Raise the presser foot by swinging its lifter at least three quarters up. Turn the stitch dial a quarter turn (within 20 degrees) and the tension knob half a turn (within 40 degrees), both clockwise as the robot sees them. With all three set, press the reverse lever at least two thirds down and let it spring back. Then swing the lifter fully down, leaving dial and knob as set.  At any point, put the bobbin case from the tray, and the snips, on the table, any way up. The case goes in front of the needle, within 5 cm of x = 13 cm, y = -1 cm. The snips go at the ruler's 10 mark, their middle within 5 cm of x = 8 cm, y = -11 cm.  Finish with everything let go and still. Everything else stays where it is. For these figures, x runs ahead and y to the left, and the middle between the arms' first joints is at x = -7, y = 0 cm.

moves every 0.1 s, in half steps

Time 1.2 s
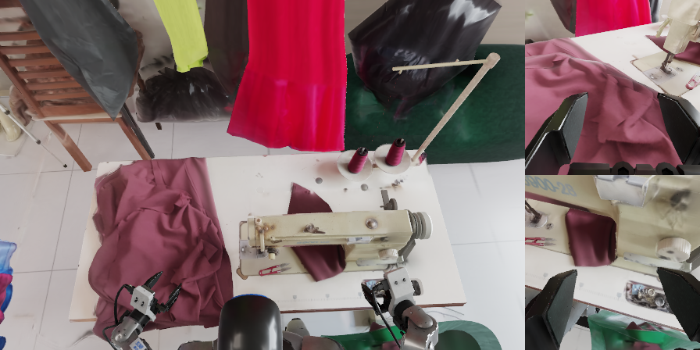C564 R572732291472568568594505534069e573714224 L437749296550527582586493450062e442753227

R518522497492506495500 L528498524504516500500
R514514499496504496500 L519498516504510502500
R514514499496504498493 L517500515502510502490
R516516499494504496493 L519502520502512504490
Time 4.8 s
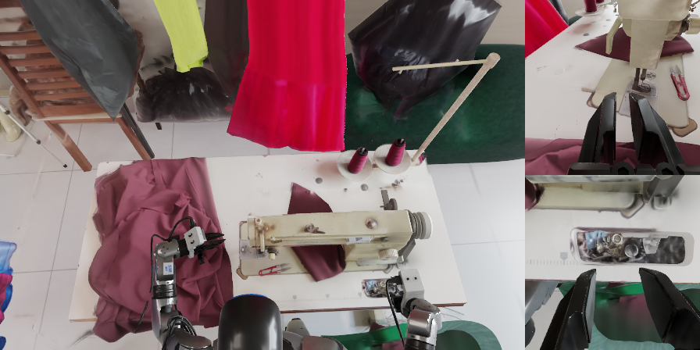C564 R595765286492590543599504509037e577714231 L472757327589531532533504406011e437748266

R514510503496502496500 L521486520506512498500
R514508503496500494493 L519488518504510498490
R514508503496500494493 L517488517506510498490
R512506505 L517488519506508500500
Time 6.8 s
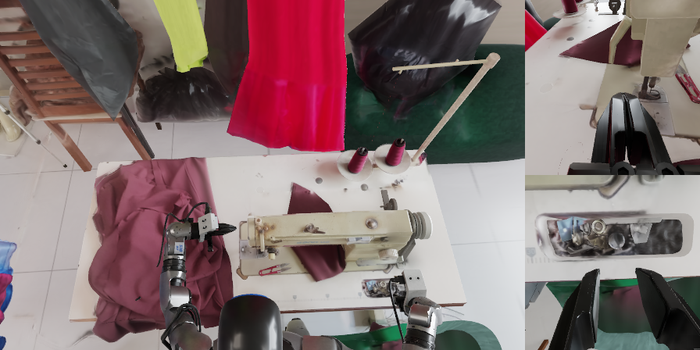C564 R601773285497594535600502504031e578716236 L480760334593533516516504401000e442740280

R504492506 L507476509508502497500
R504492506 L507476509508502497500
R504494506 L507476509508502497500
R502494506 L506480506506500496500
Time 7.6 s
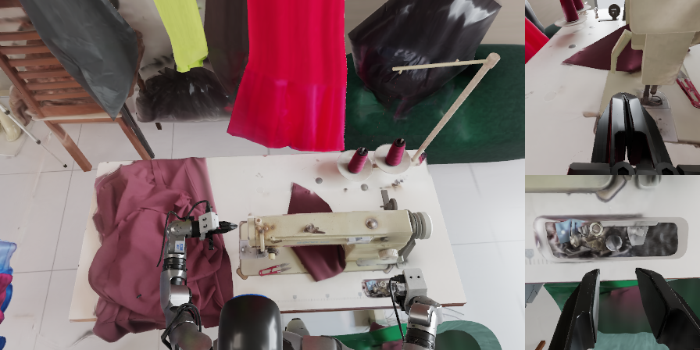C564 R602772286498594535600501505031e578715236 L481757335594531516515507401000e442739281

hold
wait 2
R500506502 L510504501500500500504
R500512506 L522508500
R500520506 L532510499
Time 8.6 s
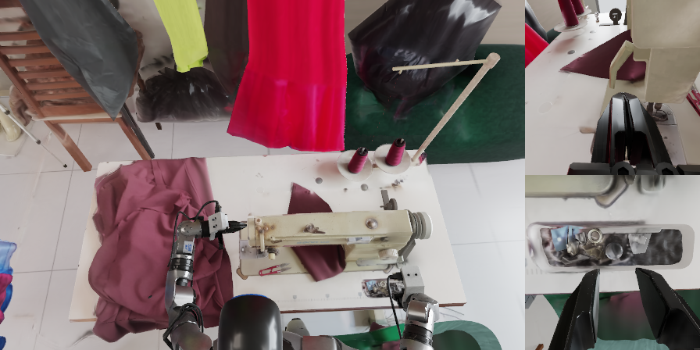C564 R602775288498593536600500505031e578718239 L488758336594529518516508402000e445741281

R498524502 L532518497
R498526502 L532520499
R498528502 L534520499
R498528502 L534520499
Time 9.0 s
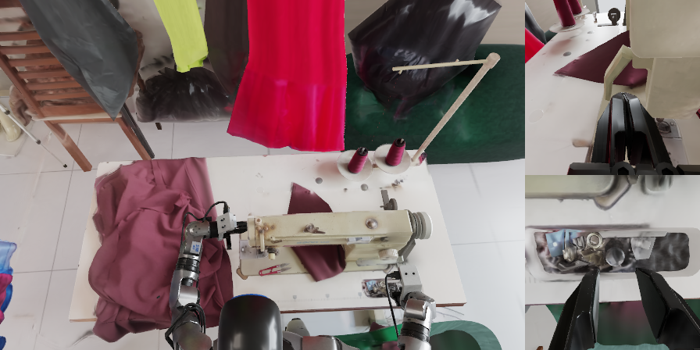C564 R602778289498593536600500505031e578720240 L493759336594529517516508402000e447742281

R500530502 L527514508498496504500
R500532504 L523510518498492504500
R498530504 L514500527500486502500
R498526502 L508492531502484498500
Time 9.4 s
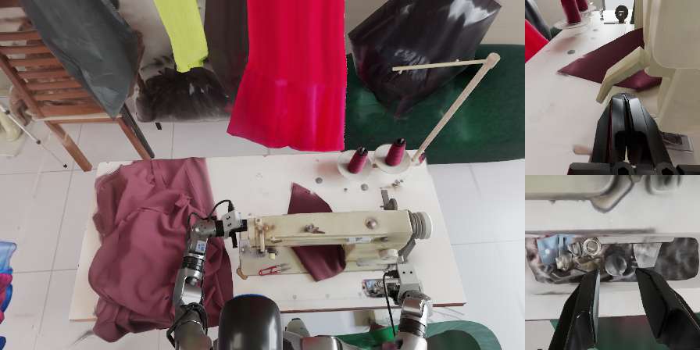C564 R602783291498593536600500505031e577723242 L497761339593529523522506403000e450743282

R498518498 L504490522502486498500
R496518500 L504482522504488496500
R496520502 L504476522504488494500
R496516502 L505480516502490494500
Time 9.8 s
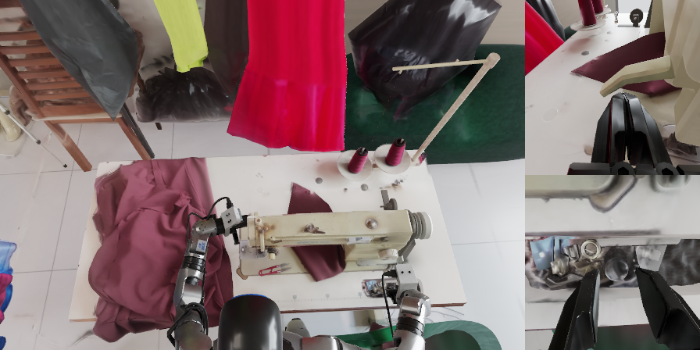C564 R602785292498593536600500505031e577724244 L496759342591527531530506405000e450743282

R498514500 L507472515505492492500
R494514498 L507466513507492489500
R494514496 L507470509505494490500
R492514493 L506474504505498490500
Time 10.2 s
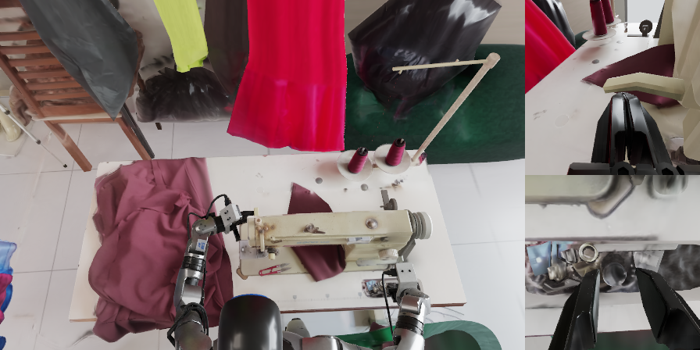C564 R602785293499593537600499505031e577725244 L496755345591523536535507407000e450743282

R493514491 L506476500505500492500
R493514491498502502494 L506474498505502490500
R493514491498502502494 L508472499505502492500
R493514491496502502488 L508474497505504492500
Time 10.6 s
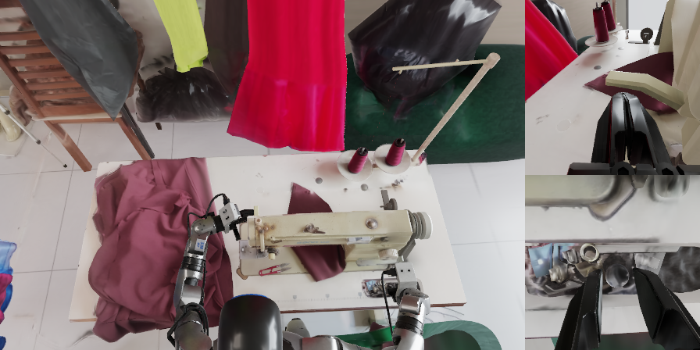C564 R602785293498593538600499506024e577725244 L496752345591519537536506407000e450743281

R495514490496502502488 L508474497505504492500
R495514488496502502489 L504476496507504492500
R493514487496502504491 L500480496506502494500
R493512489496502504494 L498482494506502496500
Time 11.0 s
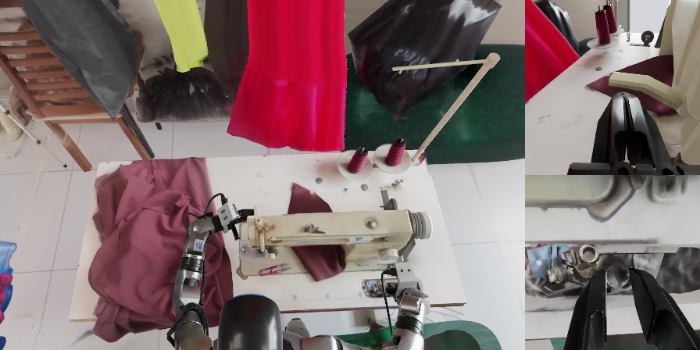C564 R602785294499593538600499506020e577725244 L495751345591518538537506407000e449743281

R493512489496502504494 L496486494504504498500
R493512487496502504504 L496488494
R493512489 L496492494
R493512489 L494494494502502500500
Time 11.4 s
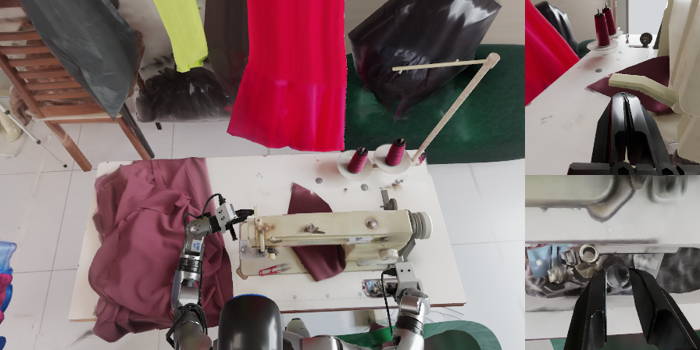C564 R602785294499593538600499506020e577725244 L494750344591517537536507407000e448743281

R493512489 L494496494
R493512489 L494500494
R493512489496502504500 L494502494
R493512489496502504500 L492502495500500502500
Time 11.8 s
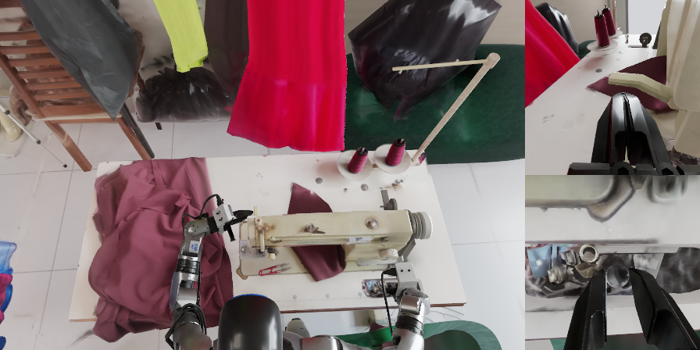C564 R602785294499593538600499506020e577725244 L492749343591517537536508407000e447743280

R493512489496502504500 L492502495
R493512489 L492502495
R493512489 L492502493
R493512489496502504500 L492502493
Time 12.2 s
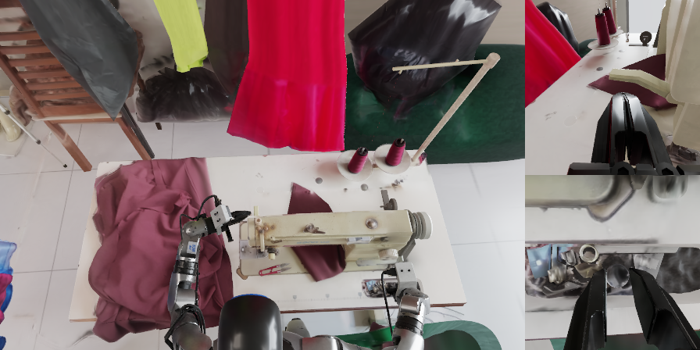C564 R602785294499593538600499506020e577725244 L491750343591517537536508407000e446743279

R493512489 L492502493
R493512489 L494502496
R493512489 L498502498
R493512489
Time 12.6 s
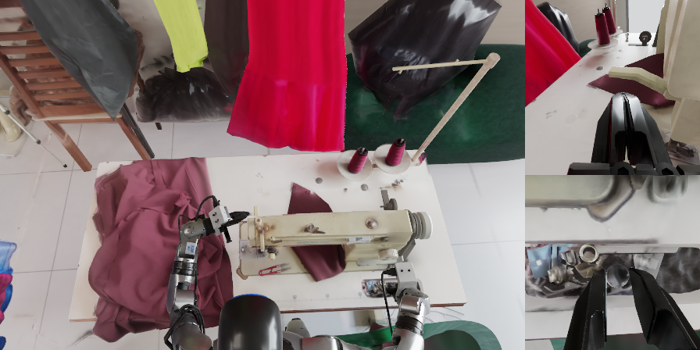C564 R602785294499593538600499506020e577725244 L490749342591517537536508407000e445744279

R493512489
R493512489
R493512489
R493512489
R493512489
R493512489
R495484490
R495456488
R466440495498492504500
R437434509504480502500
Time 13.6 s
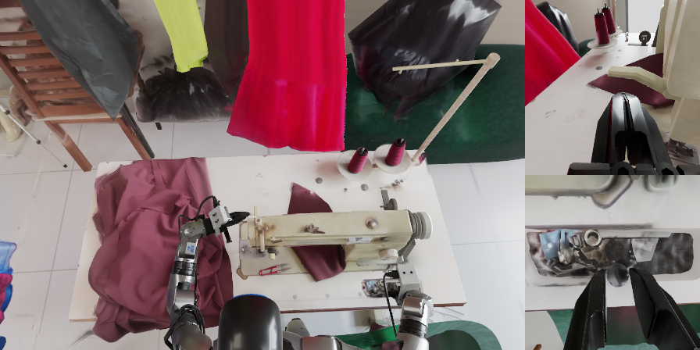C564 R600780289498594533600499507020e578721241 L490750342591517537536508407000e445744279

R413460511506474504500
R408474519508472503500
R406486519508472505500
R437494509504480504500
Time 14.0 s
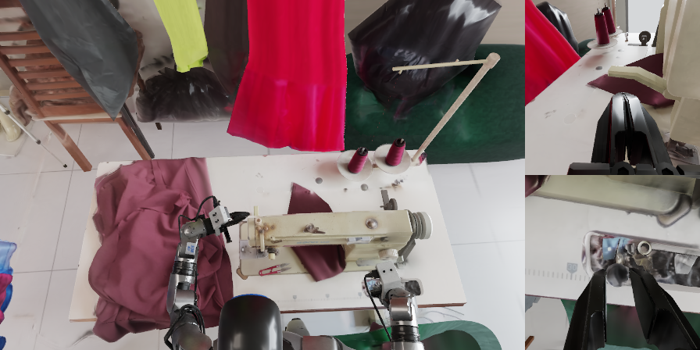C564 R587776291493593535598500521020e577719237 L490750342591517537536508407000e445744279

R437496505504480502500
R430498502502478502500
R409498503502474504500
R438498501502482504500
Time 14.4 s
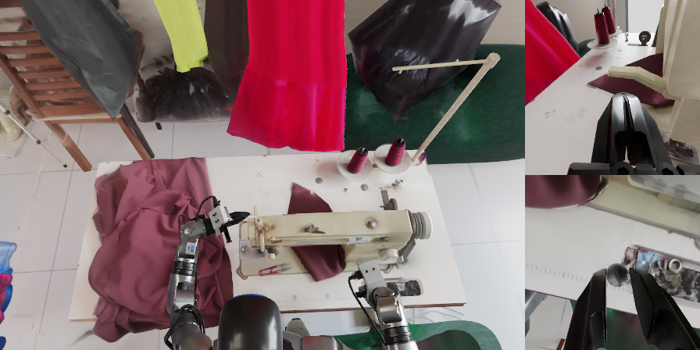C564 R575776292488593535594500534020e577721237 L490750342591517537536508407000e445744279

R436500499500482504500
R428500498502478502500
R408500499502472504500
R436502495500480504500
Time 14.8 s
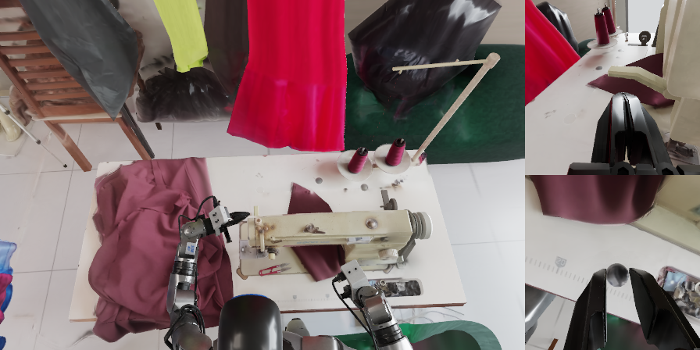C564 R563775293483592535589499546020e576724238 L490750342591517537536508407000e445744279

R436502493498480504500
R426502492498478504500
R408502495500472504500
R437506489496480504500
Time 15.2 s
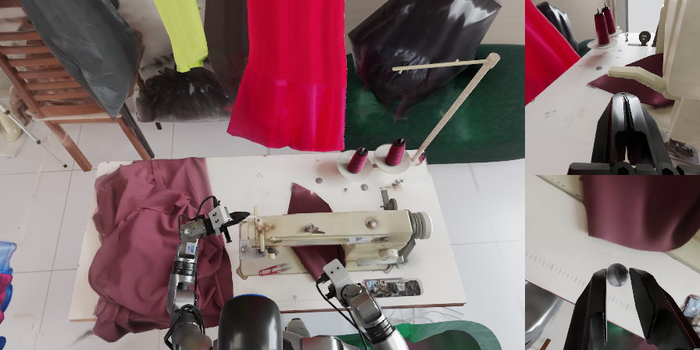C564 R552775294478591534583499556020e576728243 L490750342591517537536508407000e445744279

R439506485494480502500e500502530
R429504488496476502500e499506540
R407502489498470506500
R435506483496480506500
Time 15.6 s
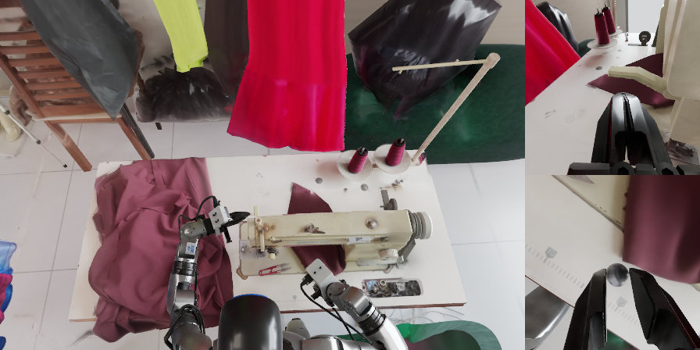C564 R540775295474591532575499566020e575730251 L490750342591517537536508407000e445744279

R437508479494480504500
R429504486496476500500e486510555
R409502487496468502500e480506573
R442508477492480501500
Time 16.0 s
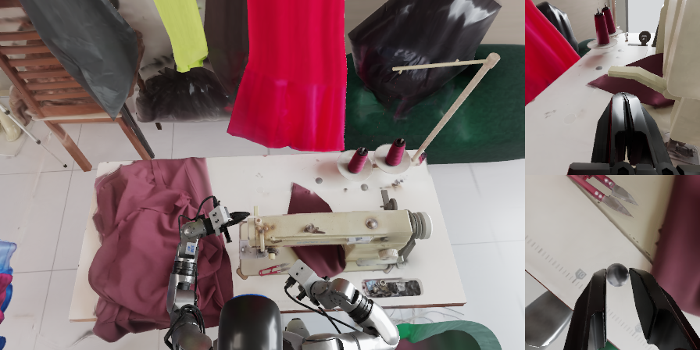C564 R529775295471591530566497575020e571733260 L490750342591517537536508407000e445744279

R438510477492480505500
R427504484494476504500
R411502489496472504500e462500575
R413508483494472502500e458496573
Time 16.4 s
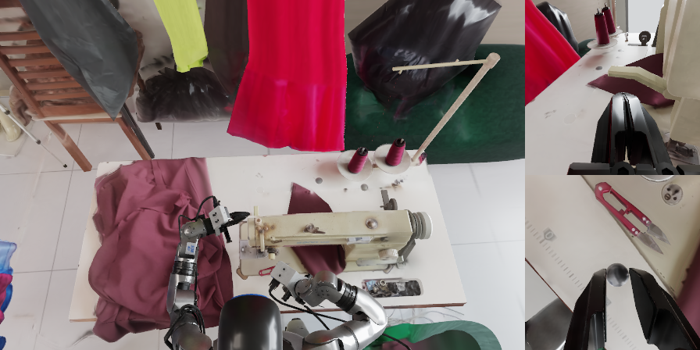C564 R516775296466590526555497583020e566734270 L490750342591517537536508407000e445744279

R417512483494476502500
R431512484492480501500
R447510490494486500500
R454508496496490498500e465492535
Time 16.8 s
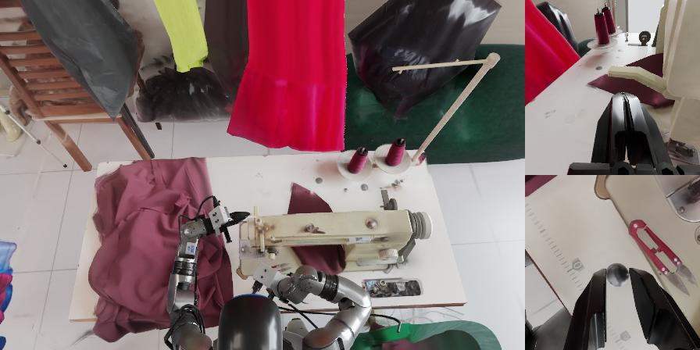C564 R505777295463591521547499588020e558735278 L490750342591517537536508407000e445744279

R458506499498490500500e469490534
R464506497498492500500
R474504494498494502500
R482506499
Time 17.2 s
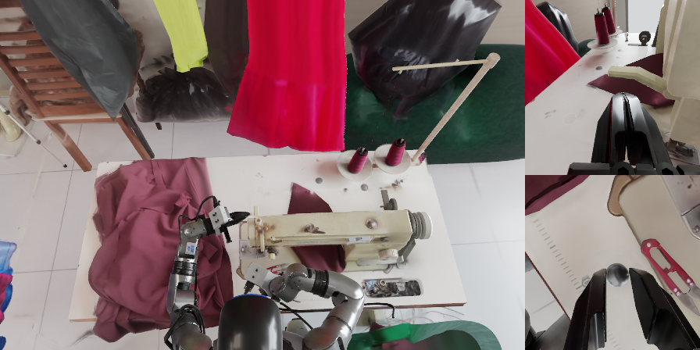C564 R500778295463591519545500589020e554735282 L490750342591517537536508407000e445744279

R486508501
R486510499
R486510499
R486510499500494502500
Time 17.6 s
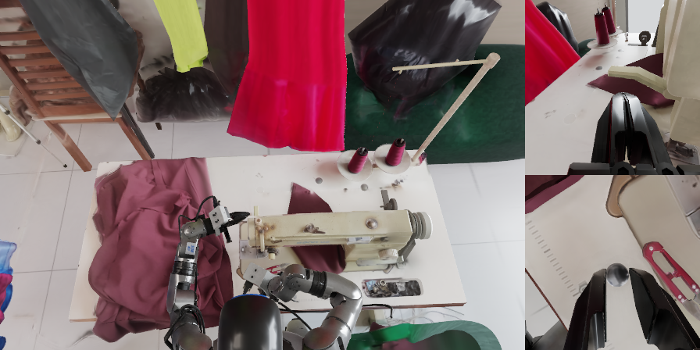C564 R499780296464591519545499589020e553736282 L490750342591517537536508407000e445744279

R486504499500494502500
R490504497
R492504495
R492502495500496500514
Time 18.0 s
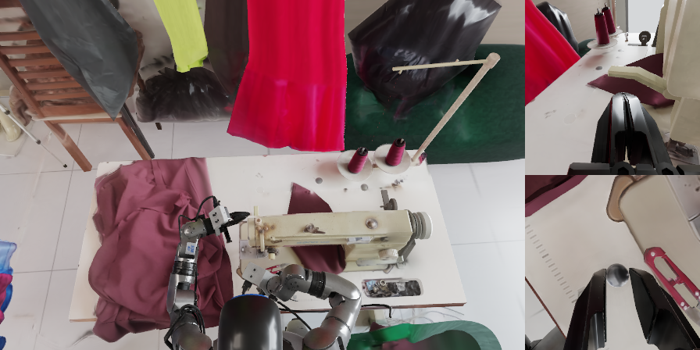C564 R498781296463591519544500590020e553737282 L490750342591517537536508407000e445744279

R494502494500496500513
R494500494500496500508
R492496495
R492494497
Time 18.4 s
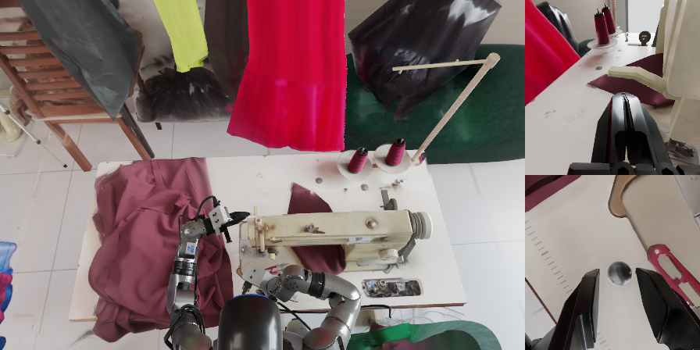C564 R498782296463591518544500590031e553737281 L490750342591517537536508407000e445744279

R492494497
R494496498
R496498496
hold
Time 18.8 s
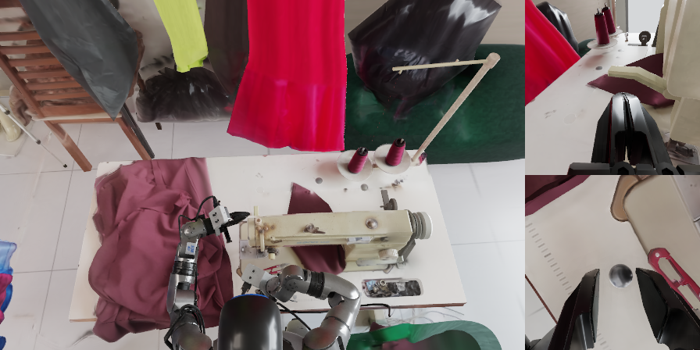C564 R498782296463591519543499590031e552737282 L490750342591517537536508407000e445744279

hold
hold
hold
hold
R506484500507488509500
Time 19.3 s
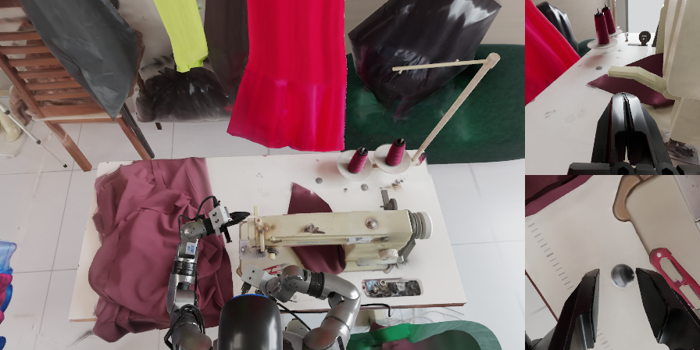C564 R498782295463591518543500590031e552737282 L490750342591517537536508407000e445744279

R514470499515476515500
R521470510523470518500
R519480516524468520500
R518488524524468522500
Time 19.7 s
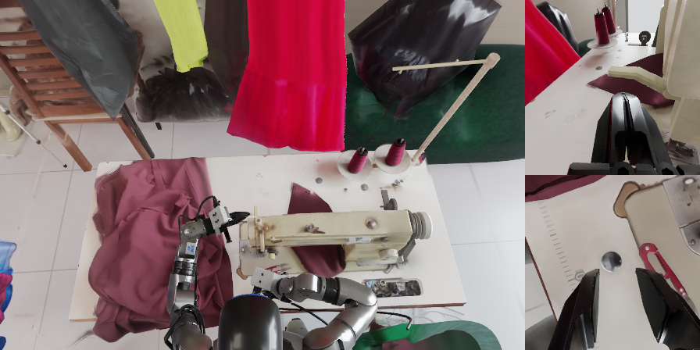C564 R502778296450584519527494596031e563732277 L490750342591517537536508407000e445744279

R518494526524468522500
R512494527524468520500
R510496527523472518500
R510498523519476514500
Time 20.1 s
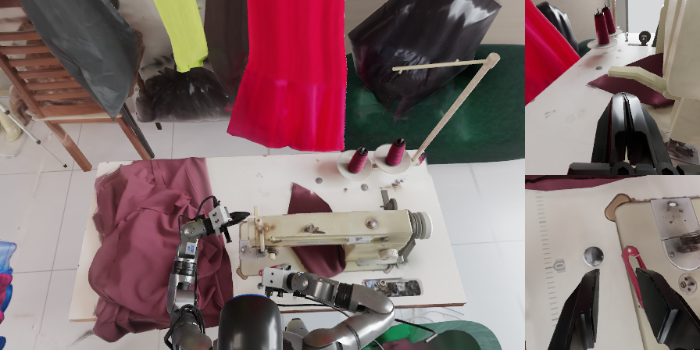C564 R503777300438576519513486598031e569726272 L490750342591517537536508407000e445744279

R510500521513482509500
R511502519511486507500
R513504517510488505500
R515504517510488505500
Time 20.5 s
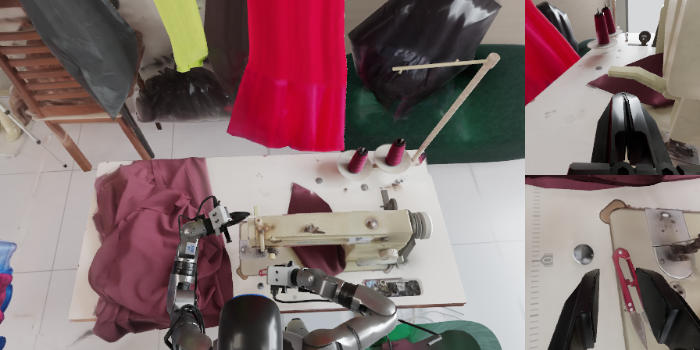C564 R504777303430570517503480598031e571726270 L490750342591517537536508407000e445744279

R515502517512488505500
R515502513510492503500
R511502509506496500500
R510504505
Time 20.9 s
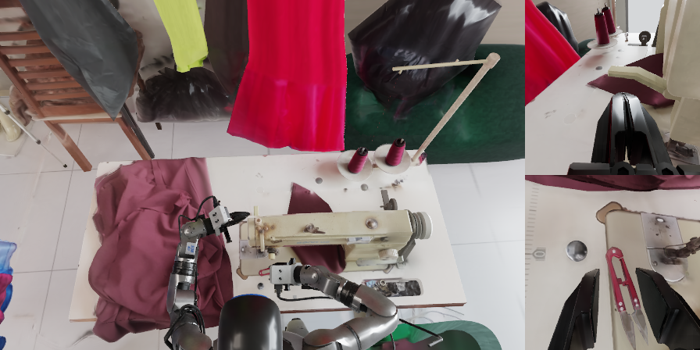C564 R504776305427567516499476597031e571726270 L490750342591517537536508407000e445744279

R510504503
R508504503
R508504503
R508504503
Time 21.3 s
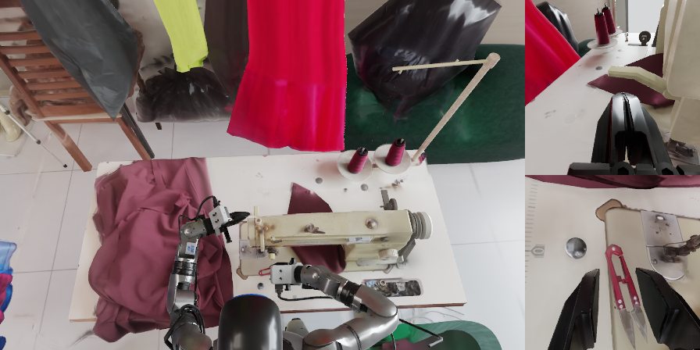C564 R505777305428567516499476597031e571726270 L490750342591517537536508407000e445744279

R506502502
hold
hold
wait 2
R504504506493494509500
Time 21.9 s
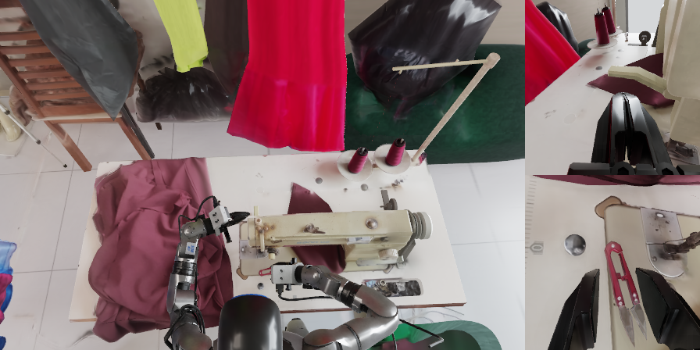C564 R506777305428567516499476597031e571726270 L490750342591517537536508407000e445744279

R509506511484490519500
R511508515480490526500
R509506513480490530500
R505502510486494523500
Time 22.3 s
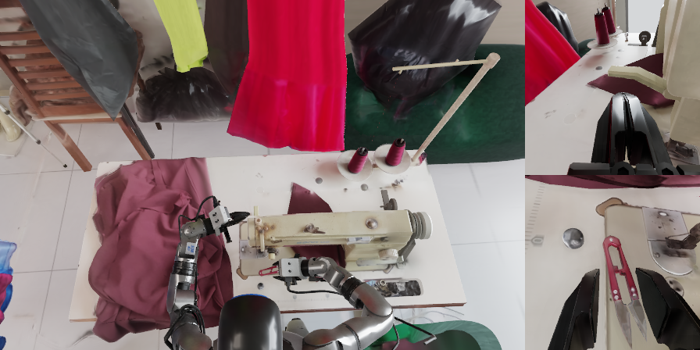C564 R507779306420559505495485599031e569729270 L490750342591517537536508407000e445744279

R503504510493498513500
R498506506495500508500
R496510506496500506500
R496512504496500506500
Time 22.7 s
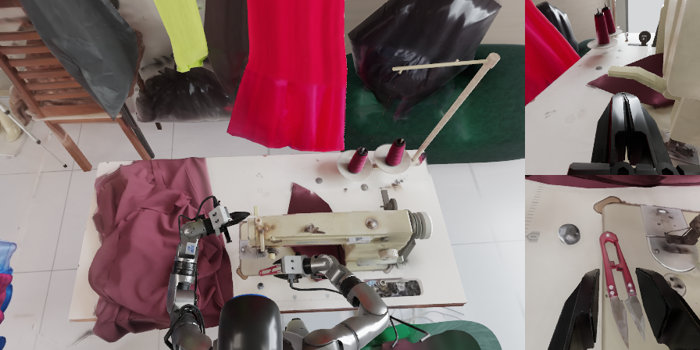C564 R508781308417555501494488599031e567732271 L490750342591517537536508407000e445744279

R496508504498500506500
R496506502
R496506500
R496504498498500502494
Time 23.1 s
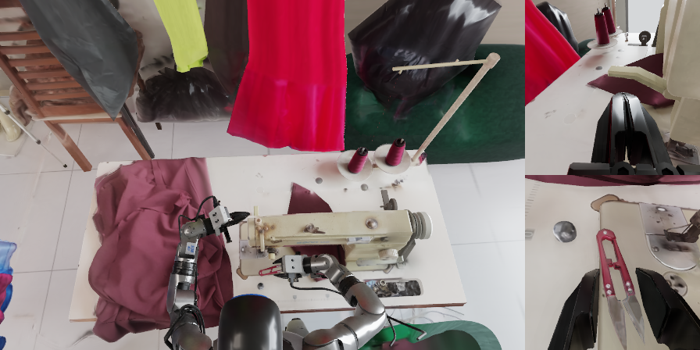C564 R507782308416554502494488599030e566733271 L490750342591517537536508407000e445744279

R496502498498500502494
R496502496498498500488
R496502498498500502488
R496502498498500500488
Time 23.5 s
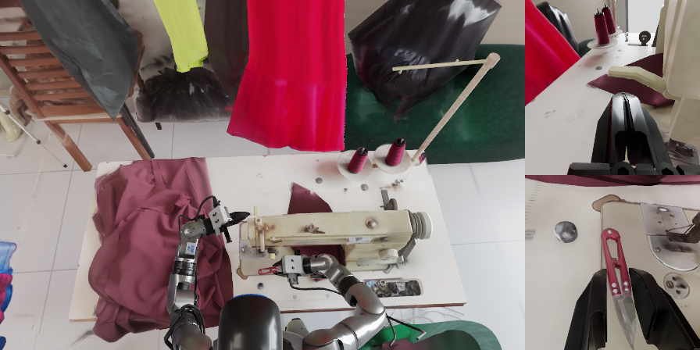C564 R507782308415553501494488599019e566734271 L490750342591517537536508407000e445744279

R498500500498500500490
R498502498498500500494
R500500498498500500494
R500500500498500500494
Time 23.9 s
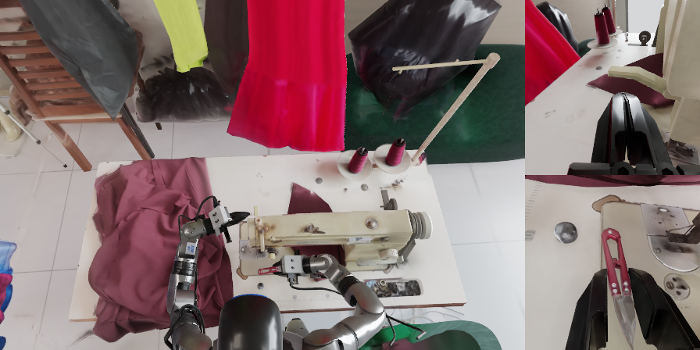C564 R507782308415553501494489599018e566734272 L490750342591517537536508407000e445744279

R500500498498500500504
hold
hold
R513476485
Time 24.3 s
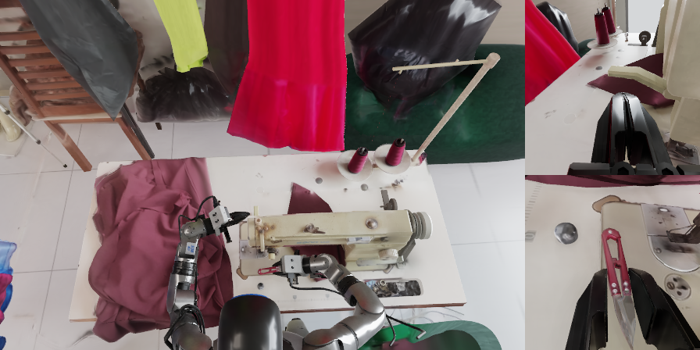C564 R508782308416554500494490599018e567733271 L490750342591517537536508407000e445744279

R526452472500502500500
R534456455502506502500
R532470446504508506500
R532482444506506506500
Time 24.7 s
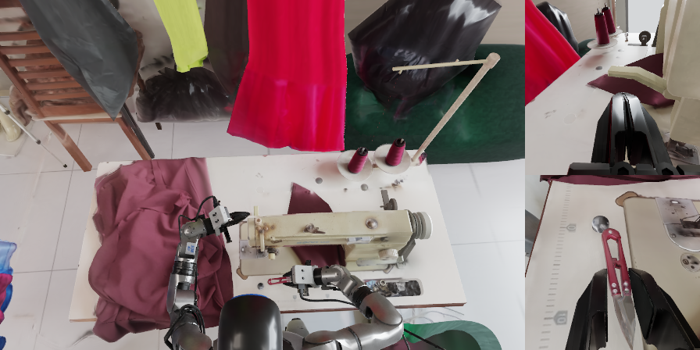C564 R516778298417556502498492600018e574725264 L490750342591517537536508407000e445744279

R532484450508506507500
R527488458508504505500
R525492464506502502500
R520494472506502502500
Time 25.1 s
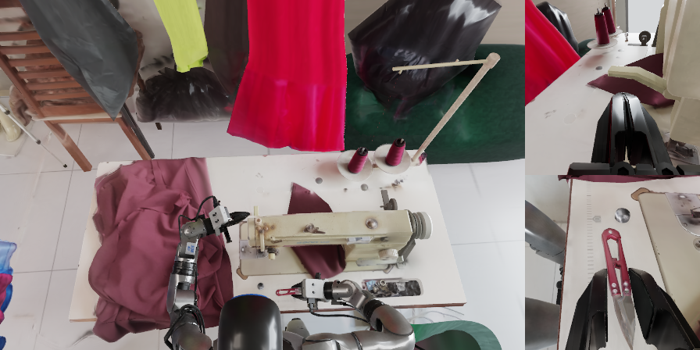C564 R521777290416554506502491600018e577721258 L490750342591517537536508407000e445744279

R516496477e506492476
R509504485e501506482
R502510496
R502512500
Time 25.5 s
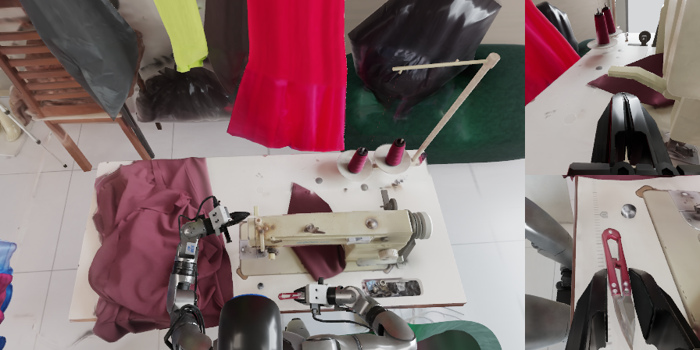C564 R523778288416553508503490599018e577721255 L490750342591517537536508407000e445744279

R504516496
R504514496
R502516494
R502514494
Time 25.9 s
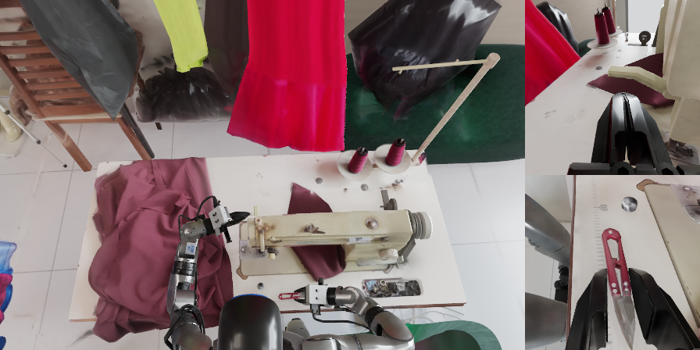C564 R523781288416553508503489599018e577723255 L490750342591517537536508407000e445744279

R503512492
R502508494500500500520
R502504494500500500520
R500502494500498500512
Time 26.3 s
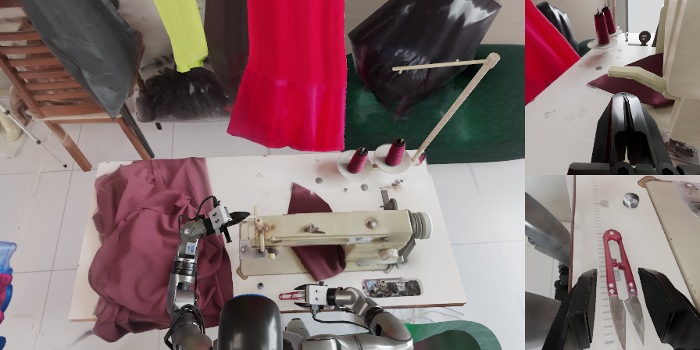C564 R523782288416553508503489599036e576724255 L490750342591517537536508407000e445744279

R500502494
R500502494
R500502496
R500502496
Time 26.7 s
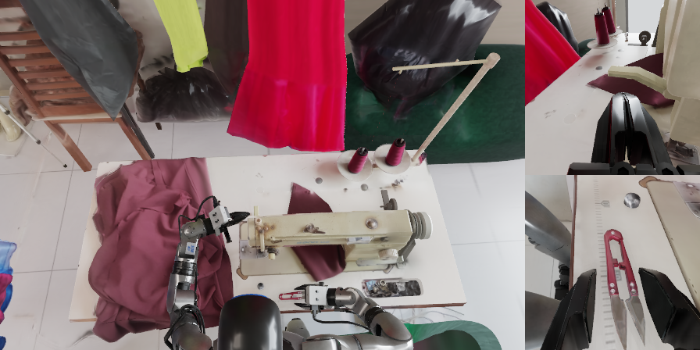C564 R523782288416553508502489599037e576724255 L490750342591517537536508407000e445744279

hold
hold
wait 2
R498476504510506499500
R497452508522510496500
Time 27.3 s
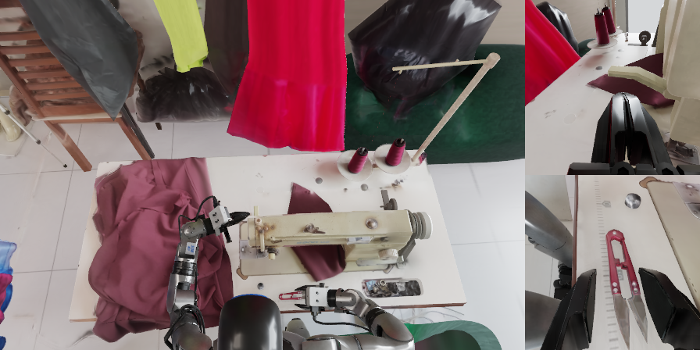C564 R524780287417554511504486599037e577723254 L490750342591517537536508407000e445744279

R489450517535512495500
R480462526543512495500
R478476530544514496500
R484480531545514492500
